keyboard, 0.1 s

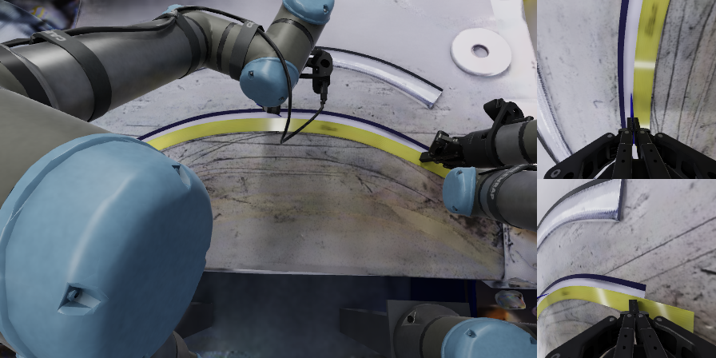R 341 734 303, -44 86 24, 76 50 -41, 0. L -19 695 420, -21 98 0, -4 -1 -100, 5. Camera 752, -2 95 33, 100 2 0

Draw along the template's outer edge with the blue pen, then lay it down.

L> a3 x5
